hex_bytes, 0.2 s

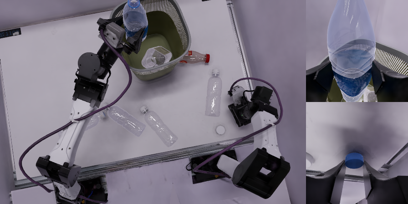R 388 1010 10, 0 100 2, 90 -1 43, 31. L -61 657 299, 56 -12 82, 82 -1 -57, 66. Camera 1030, 0 100 9, 100 0 0

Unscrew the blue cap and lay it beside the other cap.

80080080080B810800CAC7F67F78037FE80C803636
